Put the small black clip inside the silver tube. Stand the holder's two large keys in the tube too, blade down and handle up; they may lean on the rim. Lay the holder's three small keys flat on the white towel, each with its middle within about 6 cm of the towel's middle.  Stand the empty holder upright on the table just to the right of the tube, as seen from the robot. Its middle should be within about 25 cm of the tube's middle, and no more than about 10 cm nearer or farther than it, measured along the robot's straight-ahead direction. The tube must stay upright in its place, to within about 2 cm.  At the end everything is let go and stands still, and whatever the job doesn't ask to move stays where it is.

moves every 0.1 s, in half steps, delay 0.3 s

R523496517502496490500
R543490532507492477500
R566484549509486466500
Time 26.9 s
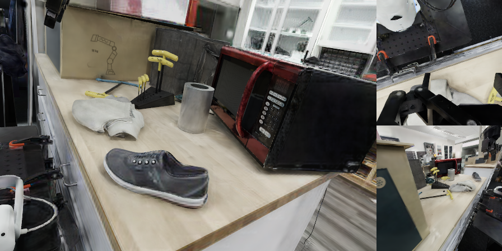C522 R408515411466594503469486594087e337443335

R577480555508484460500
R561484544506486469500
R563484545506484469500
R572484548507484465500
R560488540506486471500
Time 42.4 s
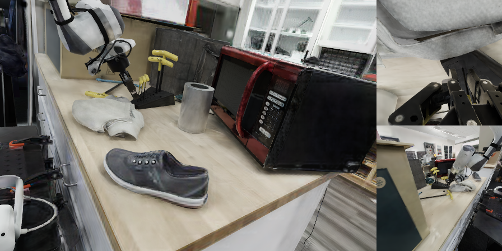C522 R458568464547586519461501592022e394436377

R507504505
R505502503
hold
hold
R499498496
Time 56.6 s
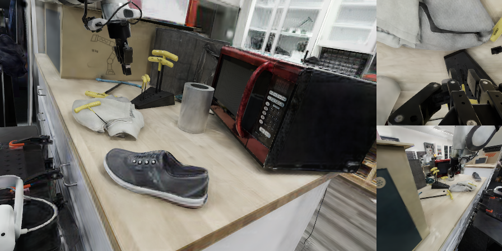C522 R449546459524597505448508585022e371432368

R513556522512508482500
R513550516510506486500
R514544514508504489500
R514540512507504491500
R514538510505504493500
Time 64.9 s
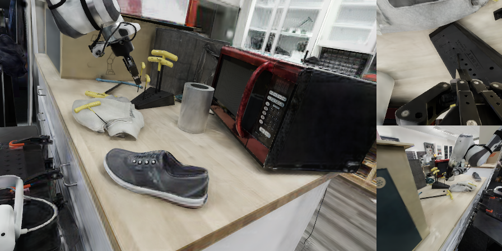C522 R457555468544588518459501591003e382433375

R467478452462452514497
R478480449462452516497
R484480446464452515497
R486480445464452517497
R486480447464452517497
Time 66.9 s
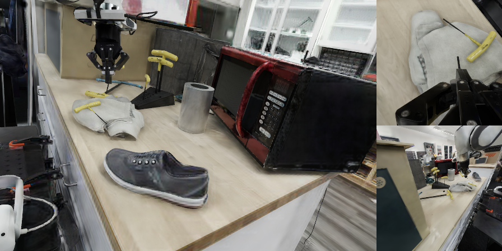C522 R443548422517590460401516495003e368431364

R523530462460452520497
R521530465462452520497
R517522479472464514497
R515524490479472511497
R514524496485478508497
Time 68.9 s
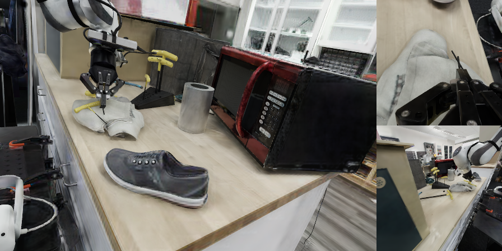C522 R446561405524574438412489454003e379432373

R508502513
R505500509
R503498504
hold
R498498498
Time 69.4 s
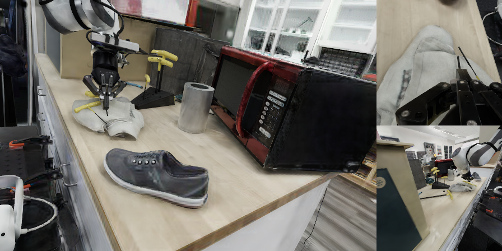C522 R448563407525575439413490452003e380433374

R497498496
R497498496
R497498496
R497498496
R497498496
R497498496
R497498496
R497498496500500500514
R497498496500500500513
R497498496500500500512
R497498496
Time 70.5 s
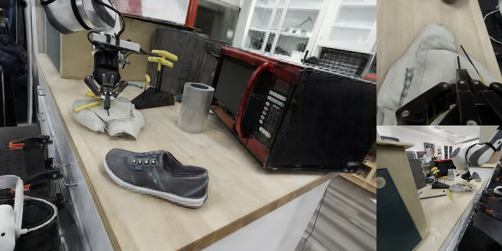C522 R448563408525575439413490452003e381433375

R497498496
R497498496
R500496498
R500496498
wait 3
R497466507
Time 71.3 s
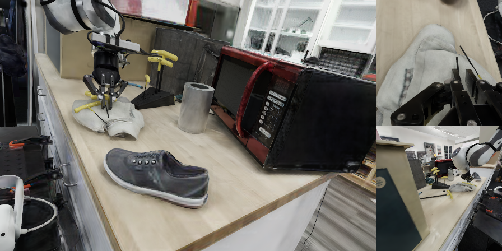C522 R448563408525575439413490452016e381433374

R496434513
R496428529508512497500
R497434545518522495500
R500456555525530494500
R503476560531538491500
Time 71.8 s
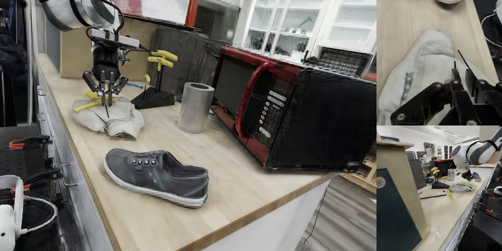C522 R448557408526574438412492454016e378432372

R503490562531542491500
R506496566533544489500
R510500569535544489500
R511502573537546489500
R513502573537546489500
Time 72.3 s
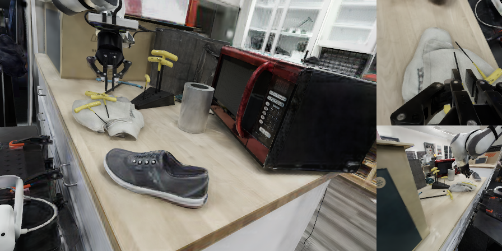C522 R447550416520582446405503470016e374432369

R515502573537546489500
R514500571537544489500
R516500570536544487500
R516500570536546487500
R516500568536546487500
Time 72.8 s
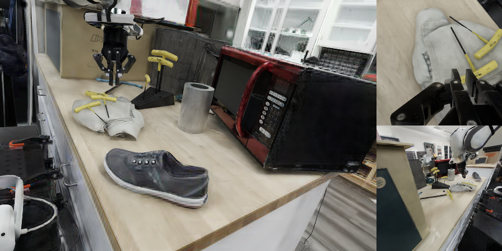C522 R447549426515590459401515498016e375432369

R514500569536546487506
R516500566537546489506
R514502567537546489505
R514504565536544487500
R511506563536544487500
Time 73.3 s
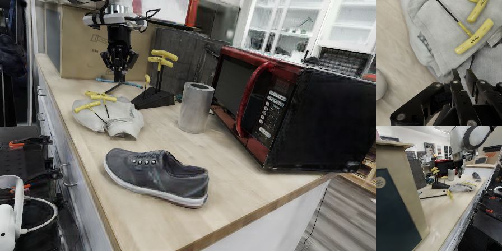C522 R448549438514596474407522529019e374432368

R509508561536544487500
R507508560536546487500
R507508560536546487500
R506508558535546489500
R508508555534544487500
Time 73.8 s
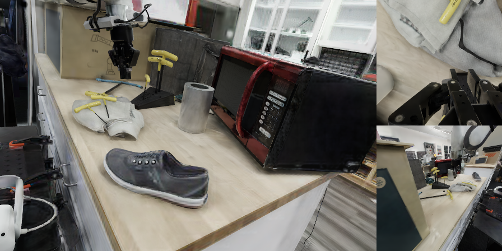C522 R450548449519598491420521557022e374432368

R514510553534544487500
R518514552534544485500
R519520548532544487500
R521528545532544487500
R526540541526530486500
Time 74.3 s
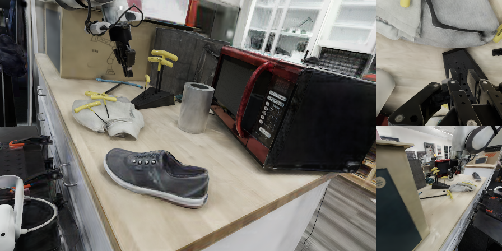C522 R450548460527596506441512580022e374432369

R528546536520518487500
R527550532515508490500
R524546529513504492500
R520540529511502494500
R520532529510500497500
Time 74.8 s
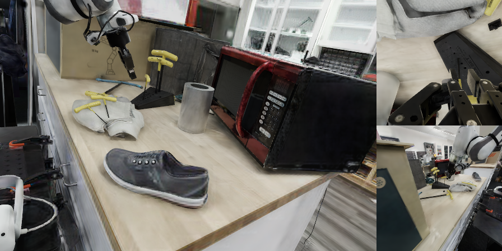C522 R453551466540590514459504591022e376432371

R519528530508500497500
R521524531508500497500
R521526531508500497500
R519524530508500499500
R516520526506500501500
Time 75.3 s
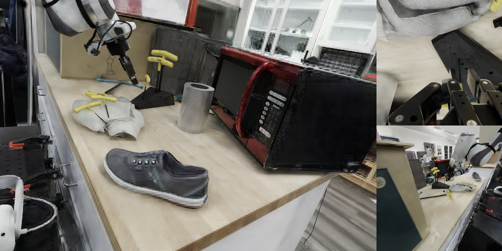C522 R455555467546587517461503592022e381433374

R514516524505500503500
R513514522
R513512520
R511512519
R509512517
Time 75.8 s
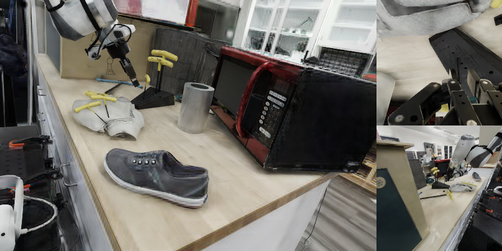C522 R457557469549586518461503592022e384434376

R506510511
R503506508
hold
hold
R498496498
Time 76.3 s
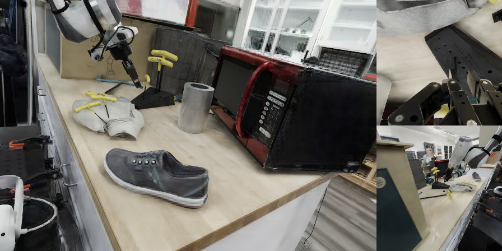C522 R458559471547586519461501592022e386434377

R497496496
R499496494
R499496494
R499496494
R499496494
R499496494
R499496494
R507512495
R514526496
R518536497
R516540500
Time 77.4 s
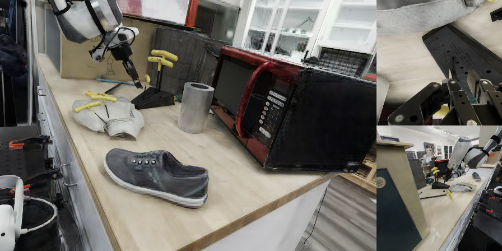C522 R458559472547586520460501592022e388435378

R517542508
R516536514
R517534520
R517532520
R517532520
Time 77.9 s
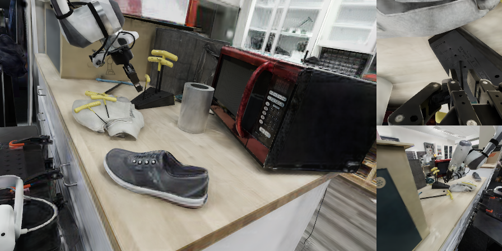C522 R460562469549585519461502592022e390436379

R517532520
R513526518
R511522517
R509516517
R506514515
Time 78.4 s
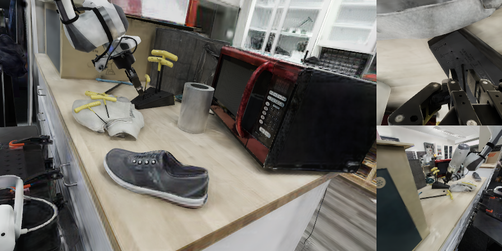C522 R462566470548585519461502592022e393437381

R506514513
R504514514
R504514512
R501510510
R501506506
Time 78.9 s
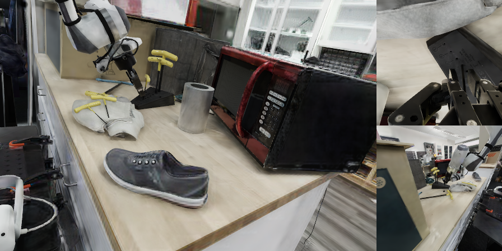C522 R463567471548586519461502592022e395438382

R499500504
hold
R498496500
R498496498
R499496496
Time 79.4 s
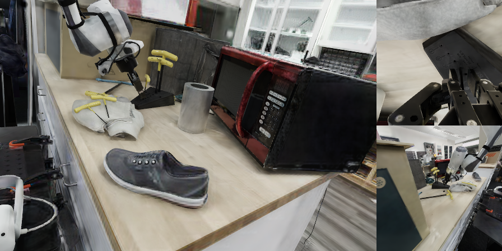C522 R463569473547586519461501592022e397439383

R499496496
R501496496
R499496496
R499496496
R499496496
R499496496500500500478
R499496496500500500478
R499498496500500500480
R497500496500500500490
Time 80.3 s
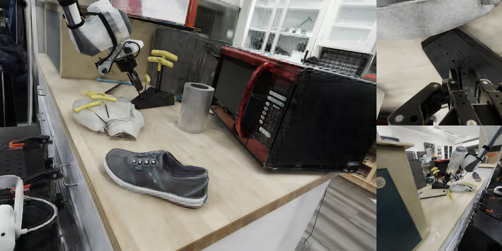C522 R463568473547586520460501592019e397439383

R497500496
R497500496
R497500496
R497500496
R497500496
R497500496
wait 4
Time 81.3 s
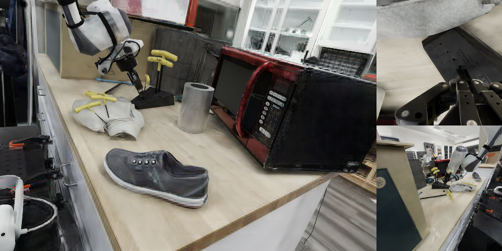C522 R463568472547586520460501592003e396438383

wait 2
R500488500
R500474500
R500460500
R500452500
R496436499
R490424498
R463428485490490503497
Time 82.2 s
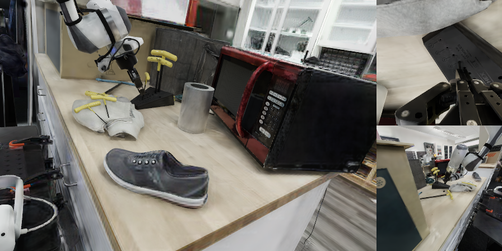C522 R463565472547586520462500593003e394437381

R441438470483484509497
R449460467483486507497
R442474460473480510497
R435484457466474517497
R436486449459468524497
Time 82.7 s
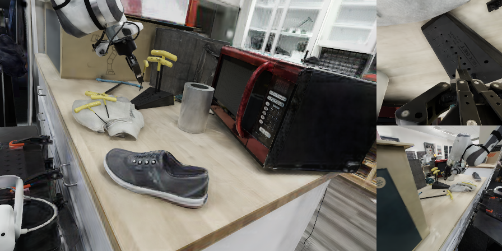C522 R459553472544588520460499591003e384434376

R439480444457466526497
R458474433460464528497
R473468427460462530497
R485464425460462532497
R491462426460462532497
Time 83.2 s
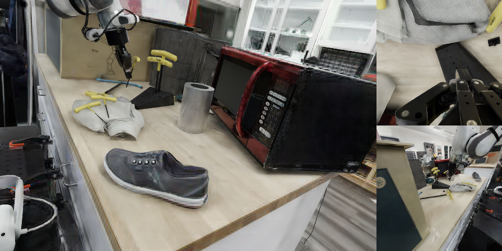C522 R449550462531595507447511584003e373432370

R492464430461462534497
R492466434461462534497
R493472436463462536497
R495478438463462536497
R499486439463462538497
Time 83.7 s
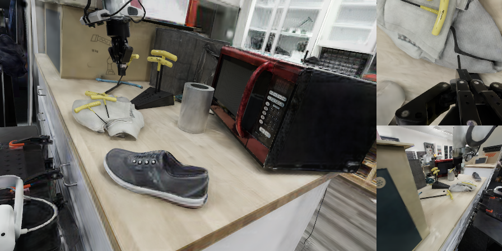C522 R447544443514598484428521567003e370431366

R507494440461462538497
R516504441459462536497
R523512440459462536497
R530522441459464536497
R534528442459464536497
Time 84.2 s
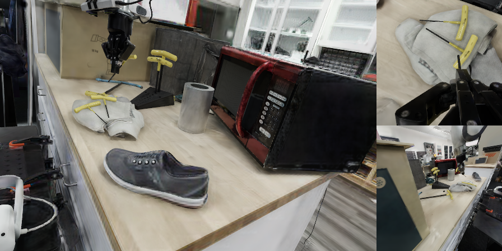C522 R446541428502594466415519549003e372431366

R538534442459464536497
R540538444459464536497
R542542443459466536497
R544544443459466538497
R542544445459466536497
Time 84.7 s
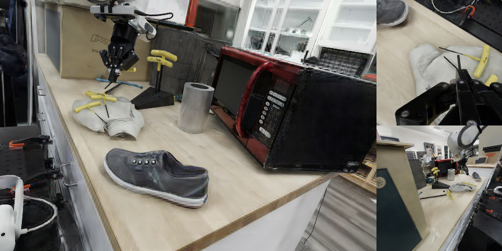C522 R448545414495583444404512527003e381433372

R541542451463470536497
R535534466470476529497
R530532481477482524497
R525530492483486519497
R522528497486488516497
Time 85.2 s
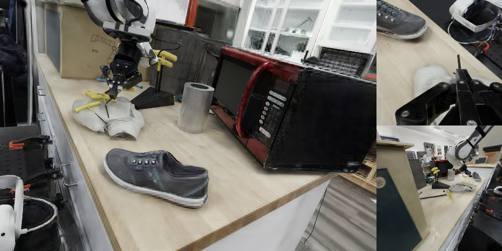C522 R453553400494566425400499507003e392436380

R520520501490492514497
R517518506494494511497
R518518510495496509497
R516520512495496509497
R516522512497496507497
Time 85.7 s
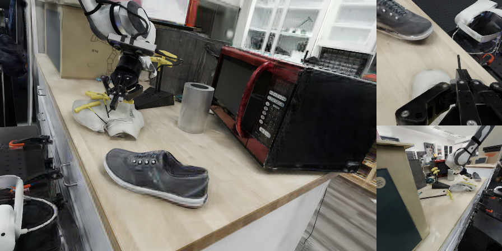C522 R455558397494559420400492501003e398439384

R516526512497496507497
R518524513499496506497
R518520513499496504497
R518516515
R518514515
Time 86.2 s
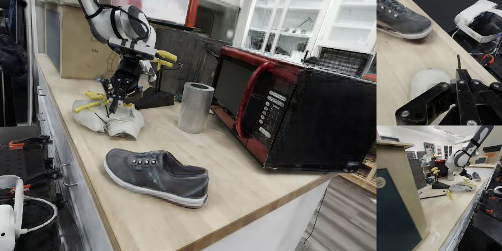C522 R455560396494558419400490501003e399440385

R518512515
R516512516
R514512514
R510510511
R505506507
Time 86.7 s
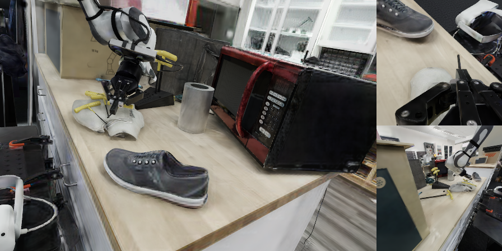C522 R456561396494557418400490501003e400441386

hold
hold
R498494498
R497494496
R497494496
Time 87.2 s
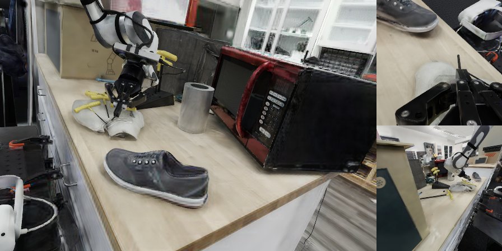C522 R457563398494557418401489499003e403443388

R497494496
R497494496
R497494496
R497494496
R497494496
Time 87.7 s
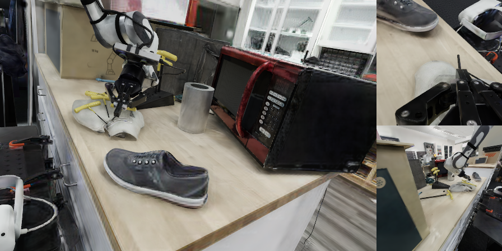C522 R458563398494557418401489499003e403443388

R497494496
R495496497
R495498497
R495500497
R495502497
R495502497
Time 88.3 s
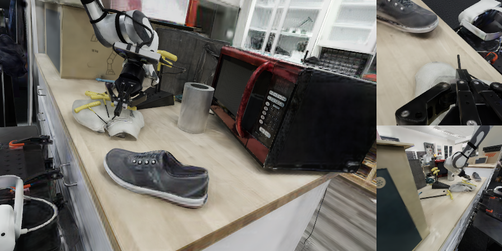C522 R458562398494557418401489499003e403442387

hold
hold
R500500502500500500514
R500500502500500500512
R500500502500500500512
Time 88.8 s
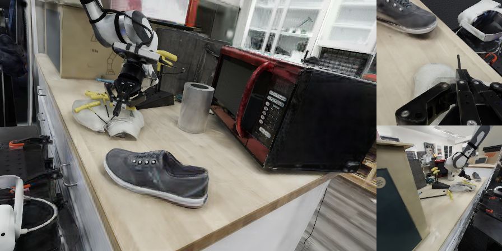C522 R457562398494557418401489499003e402442387

R500500502500500500510
hold
hold
hold
hold
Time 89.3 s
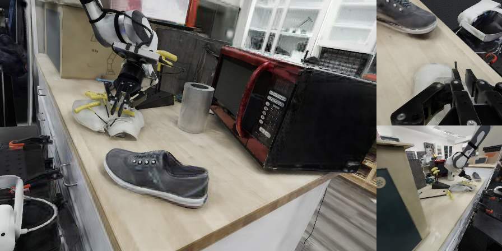C522 R457562398494557418401489499015e402442387

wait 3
R501466510
R501432520
R495430549512508496500
R489440576521514493500
R482460582525518492500
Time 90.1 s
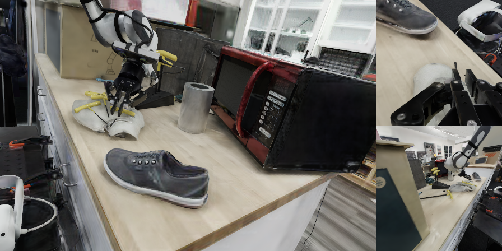C522 R457561398494557418401489499015e402442387

R479476588527520490500
R477488592527524488500
R478498594526526486500
R481504602530526485500
R482508608532526483500
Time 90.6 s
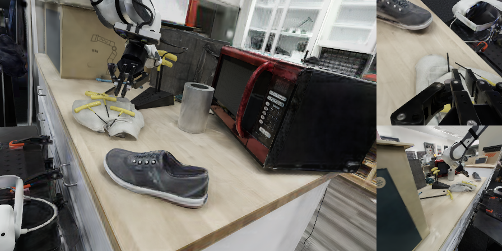C522 R455551410492567426400493504015e397439384

R483508604532526485500
R481508604532528483522
R481510606532528483522
R483510602530528485520
R483514604530528485511
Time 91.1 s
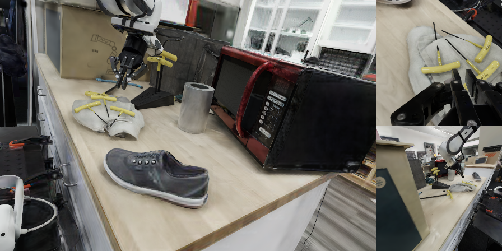C522 R452550427489579440401498516017e395438384

R481518604532528485500
R482520600530528485500
R480524600530528485500
R480526600530530487500
R479530594530528487500
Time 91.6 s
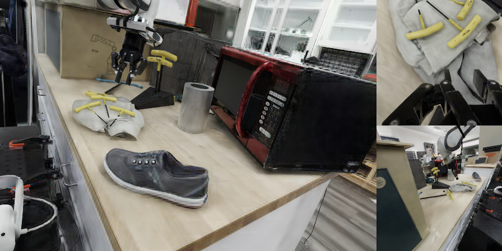C522 R449552444490590458404502529038e393438384

R478534594530528487500
R477538592530528487500
R478538586529528490500
R481532563521524493500
R486530555518522495500
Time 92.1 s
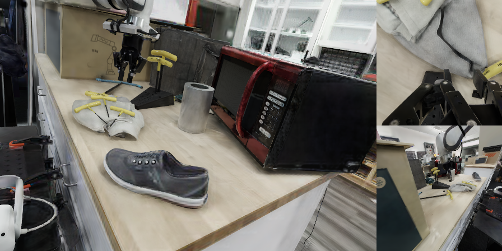C522 R446554462494597477409504541038e392438385

R489530550516520496500
R489530550516518496500
R489530546514518498500
R490528540512516498500
R491526534510514501500
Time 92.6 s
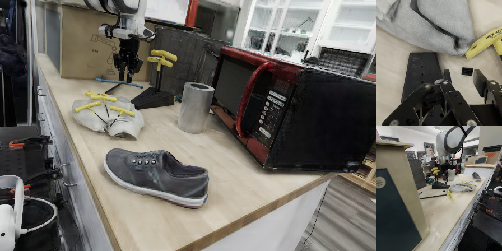C522 R444557473498599490413504550038e391438386

R493524531510514501500
R492524529510514501500
R492524529510514501500
R490522526508512501500
R491522522506512501500
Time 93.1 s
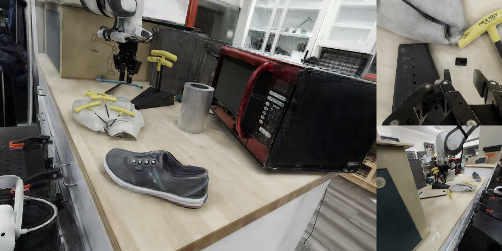C522 R443559478500600495415503553038e392438387

R492520515504510501500
R494518513502510502500
R496518511502508502500
R498518510502508502500
R498518510502508502500
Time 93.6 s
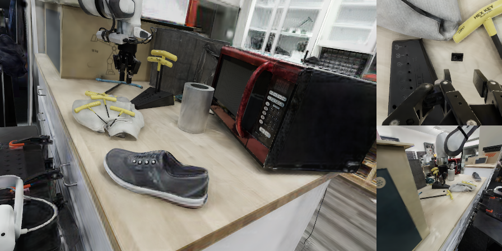C522 R442559481501600498417502555038e392439387

R497516508502508502500
R499512506
R500506502
hold
hold
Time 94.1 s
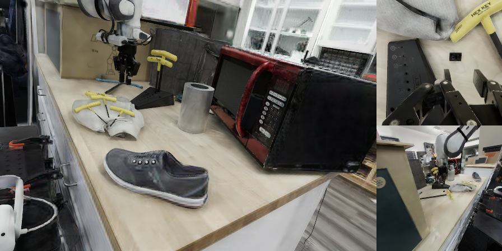C522 R441561482501600499418501558038e392439388

R502496500
R500496500
R500496500
R500496500
R500496500
